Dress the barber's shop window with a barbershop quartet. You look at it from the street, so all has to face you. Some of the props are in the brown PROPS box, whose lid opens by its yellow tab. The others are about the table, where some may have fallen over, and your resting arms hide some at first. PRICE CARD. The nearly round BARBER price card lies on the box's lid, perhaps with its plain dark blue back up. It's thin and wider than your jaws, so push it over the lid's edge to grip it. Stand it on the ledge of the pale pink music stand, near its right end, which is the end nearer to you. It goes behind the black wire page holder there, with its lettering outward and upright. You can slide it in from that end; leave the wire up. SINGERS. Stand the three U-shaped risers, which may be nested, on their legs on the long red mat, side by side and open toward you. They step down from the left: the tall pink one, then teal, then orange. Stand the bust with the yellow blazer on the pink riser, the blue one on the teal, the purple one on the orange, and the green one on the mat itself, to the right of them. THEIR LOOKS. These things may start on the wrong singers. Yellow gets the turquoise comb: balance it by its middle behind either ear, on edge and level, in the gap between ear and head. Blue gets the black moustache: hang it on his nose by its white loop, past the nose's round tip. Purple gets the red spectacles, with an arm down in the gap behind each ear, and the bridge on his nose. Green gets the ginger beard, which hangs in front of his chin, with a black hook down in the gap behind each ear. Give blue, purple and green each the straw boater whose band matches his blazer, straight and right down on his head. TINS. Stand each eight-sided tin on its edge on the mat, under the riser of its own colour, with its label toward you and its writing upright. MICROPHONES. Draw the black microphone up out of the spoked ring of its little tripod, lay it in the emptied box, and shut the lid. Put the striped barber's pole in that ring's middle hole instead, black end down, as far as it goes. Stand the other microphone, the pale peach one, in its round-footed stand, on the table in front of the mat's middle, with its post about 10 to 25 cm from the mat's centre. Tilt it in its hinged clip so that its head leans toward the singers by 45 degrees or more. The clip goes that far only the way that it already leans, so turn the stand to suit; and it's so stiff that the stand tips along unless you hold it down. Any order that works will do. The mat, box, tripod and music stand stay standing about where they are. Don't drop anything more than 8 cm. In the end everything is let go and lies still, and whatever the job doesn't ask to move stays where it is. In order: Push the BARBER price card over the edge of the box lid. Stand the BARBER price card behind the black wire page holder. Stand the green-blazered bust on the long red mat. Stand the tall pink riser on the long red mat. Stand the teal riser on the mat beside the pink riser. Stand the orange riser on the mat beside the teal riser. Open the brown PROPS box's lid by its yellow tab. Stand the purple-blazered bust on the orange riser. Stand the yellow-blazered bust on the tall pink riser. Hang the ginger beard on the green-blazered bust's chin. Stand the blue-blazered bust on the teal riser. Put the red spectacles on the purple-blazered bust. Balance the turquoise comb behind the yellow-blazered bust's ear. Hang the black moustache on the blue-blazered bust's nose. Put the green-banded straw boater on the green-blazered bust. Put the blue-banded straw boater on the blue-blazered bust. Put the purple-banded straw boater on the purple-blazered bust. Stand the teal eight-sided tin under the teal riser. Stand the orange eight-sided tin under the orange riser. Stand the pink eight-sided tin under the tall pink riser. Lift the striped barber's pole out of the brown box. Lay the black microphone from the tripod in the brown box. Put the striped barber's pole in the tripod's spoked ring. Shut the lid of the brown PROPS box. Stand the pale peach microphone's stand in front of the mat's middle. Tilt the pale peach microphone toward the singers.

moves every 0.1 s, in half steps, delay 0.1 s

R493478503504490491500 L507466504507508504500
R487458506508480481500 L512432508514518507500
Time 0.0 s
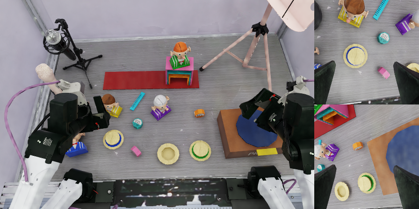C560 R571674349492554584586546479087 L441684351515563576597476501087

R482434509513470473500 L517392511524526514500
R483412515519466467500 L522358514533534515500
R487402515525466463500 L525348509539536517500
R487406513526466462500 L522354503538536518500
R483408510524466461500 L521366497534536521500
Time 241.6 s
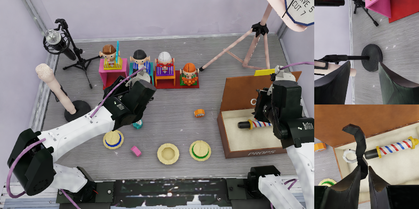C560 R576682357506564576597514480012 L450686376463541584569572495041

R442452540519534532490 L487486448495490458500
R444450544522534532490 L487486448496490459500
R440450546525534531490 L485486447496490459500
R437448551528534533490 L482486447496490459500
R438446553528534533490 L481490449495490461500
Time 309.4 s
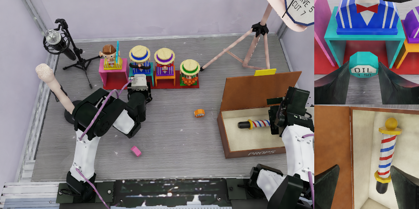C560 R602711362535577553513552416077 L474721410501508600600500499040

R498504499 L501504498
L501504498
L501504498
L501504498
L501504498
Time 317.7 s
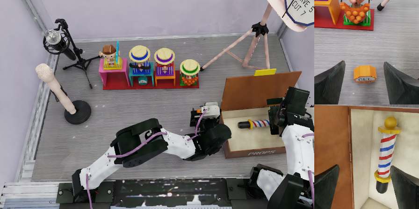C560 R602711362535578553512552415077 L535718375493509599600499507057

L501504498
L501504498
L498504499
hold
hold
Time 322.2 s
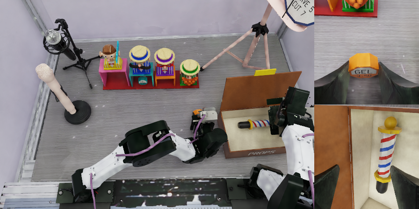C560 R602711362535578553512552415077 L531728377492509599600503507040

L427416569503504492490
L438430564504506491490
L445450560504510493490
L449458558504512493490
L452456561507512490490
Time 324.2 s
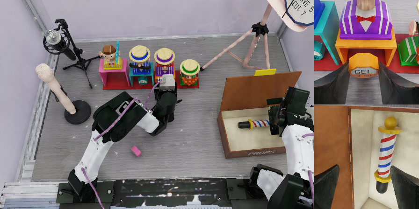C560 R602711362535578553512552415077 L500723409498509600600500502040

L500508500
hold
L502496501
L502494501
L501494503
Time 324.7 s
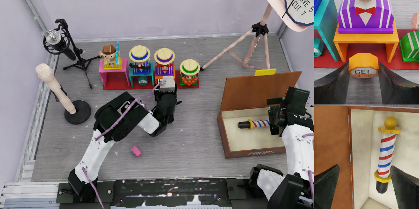C560 R602711362535578553512552415077 L500725409499510600600500501040

L499496502
hold
hold
hold
hold
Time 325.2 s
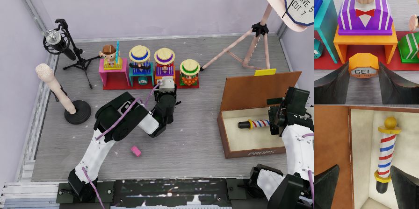C560 R602711362535578553512552415077 L500725409500508600600499500040

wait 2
L503498521502496497490
L504494544506494494490
L505492542506494494490
L510484546508494491490
L512478539508496491490
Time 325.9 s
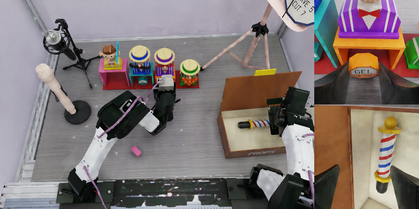C560 R602711362535578553512552415077 L498727413496507600600499504040

L517480543509496489490
L513484545509496489490
L510484536507496493490
L511484527507498493490
L513480521507498493490
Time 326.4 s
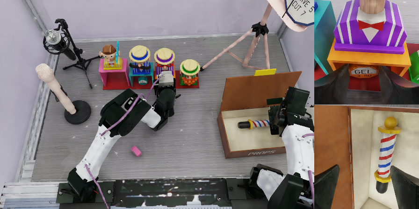C560 R602711362535578553512552415077 L499728419494505600600497506040

L515484517506500494490
L512488515503500495490
L513492509
L514492504502502497490
L517496499
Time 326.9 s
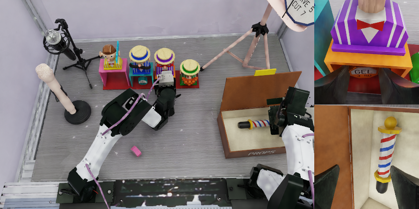C560 R602711362535578553512552415077 L499729419494505600600497506040

L518498498501502498490
L518498498
L514498500
L512498501
L512498501
L512498501
L512498501
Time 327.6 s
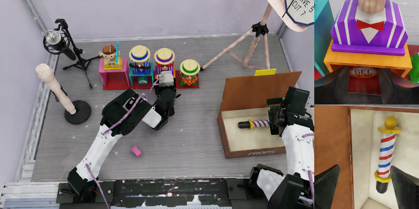C560 R602711362535578553512552415077 L499729420494504600600496506040

L510498499
L508498498
L504498498
hold
hold
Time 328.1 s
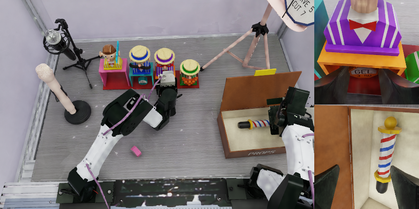C560 R602711362535578553512552415077 L501729420495504600600496505040

hold
L500500500500500500514
L500498500500500500510
L500498500500500500510
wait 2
L500496500
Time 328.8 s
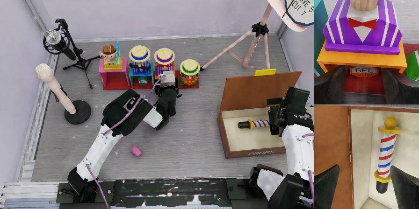C560 R602711362535578553512552415077 L501729420495505600600497505050

L500496500
L500496500
L511474476502506497500
L524452453503510495500
L523452436501514498500
L517446435501512498500
L504450430496514499500
L492462422489514505500
L486476428487514506500
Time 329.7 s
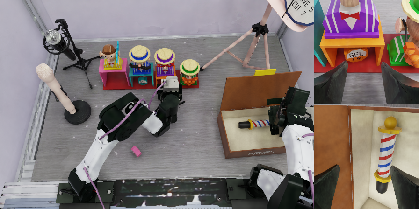C560 R602711362535578553512552415077 L504724408502507600600498498050

L485476425484518506500
L481480420480522508500
L472488412476524510500
L472486409475528512500
L469490410473530511500
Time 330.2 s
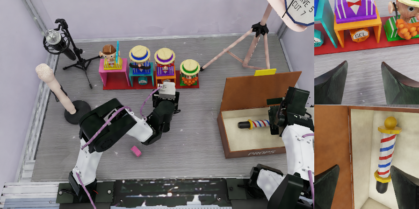C560 R602711362535578553512552415077 L501718393513516598599503486050

L469504417474528514500
L463514415471528514500
L461518411470528516500
L458524412470528516500
L454524411472528517500
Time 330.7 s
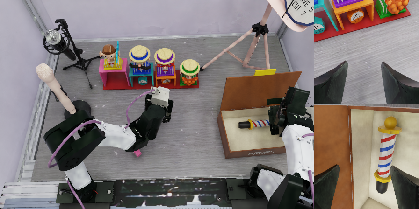C560 R602711362535578553512552415077 L496713379528529591595505469050

L450530409471530519500
L445538406471530522500
L440540407471528522500
L435540406471528522500
L434544412471526522500
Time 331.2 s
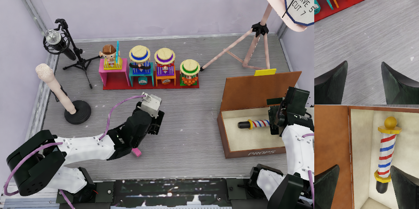C560 R602711362535578553512552415077 L489712365540542581588505454050

L431542408471528522500
L433542407471528522500
L439544416474524521500
L441546422474522521500
L446554430474520524500
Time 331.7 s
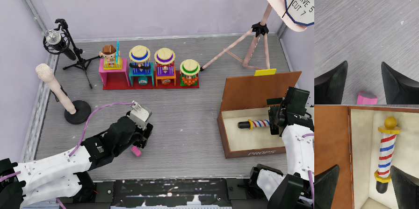C560 R602711362535578553512552415077 L480710350551552569579502439050

L450554435476518522500
L454550443478516522500
L459546453482514519500
L465544462484510516500
L471544471488508514500
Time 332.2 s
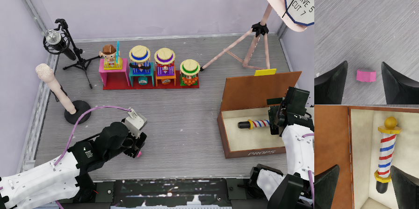C560 R602711362535578553512552415077 L475712341554560559573501432050

L474546478489506512500
L476548482491504513500
L478546483492504512500
L480542484493504510500
L483538486494504508500
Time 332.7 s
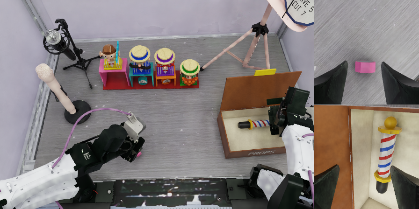C560 R602711362535578553512552415077 L473716338553564555572501430050

L485532490496504507500
L487528491496502507500
L487526494496502507500
L488524497496500507500
L488524497496500507500
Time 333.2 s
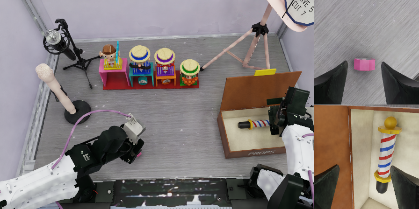C560 R602711362535578553512552415077 L472717337554565554571501429050

L488520497497500505500
L492512497
L497506498
hold
hold
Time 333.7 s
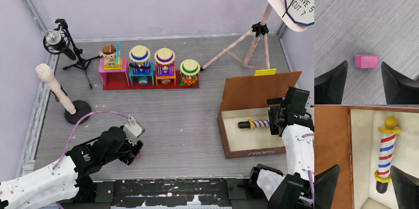C560 R602711362535578553512552415077 L471720337552567553571501429050

hold
L503516502500502500510
L504532501500502500510
L508536503501502498508
L511530505
L517514511506502492500
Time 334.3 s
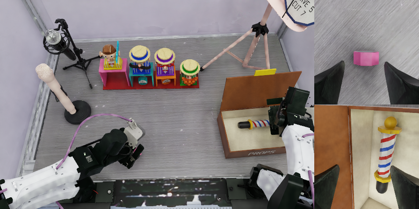C560 R602711362535578553512552415077 L469727335550570551570502429059

L520506513507502490500
L518500512507502490500
L517500511506502492500
L515502510507502493500
L512506511507502493500
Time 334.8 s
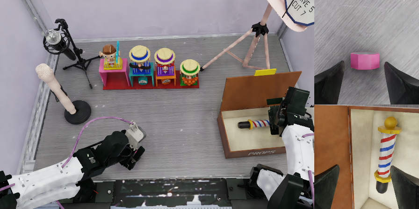C560 R602711362535578553512552415077 L470730335552569550569501428059

L512506508504502493500
L512498508504500493500
L512490511506500492500
L512488511506500492500
L511490509504500493500
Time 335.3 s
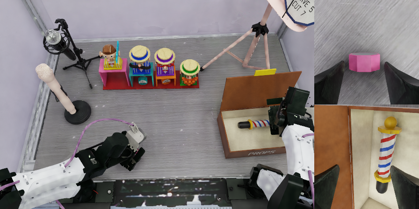C560 R602711362535578553512552415077 L470733335552569550568501427059

L512490508504500493500
L510490507504500493500
L508492506
L505494503
L503496502
